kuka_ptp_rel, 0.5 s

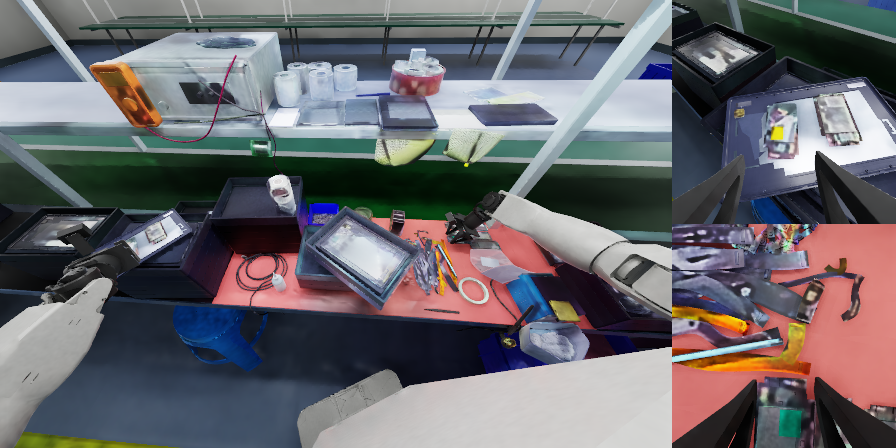R joints -9 -65 25 67 -8 1 69, 484 -585 52, 10 41 -91, 94 -35 -5, 45. L joints 15 65 -24 -104 82 22 -45, 659 493 303, 82 31 -48, 32 -95 -6, 57. Torso joints -263. Base. Head -18 50. Camera 170 39 788, 59 -21 -78, -36 -93 -1

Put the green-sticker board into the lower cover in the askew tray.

R: PTP_REL {A1 0.05, A2 0.00, A3 0.00, A4 -0.11, A5 -0.19, A6 0.00, A7 0.14}
R: GRIP(31.6)
L: PTP_REL {A1 -0.92, A2 1.04, A3 0.29, A4 -1.70, A5 1.14, A6 0.04, A7 -0.99}
L: GRIP(57.8)
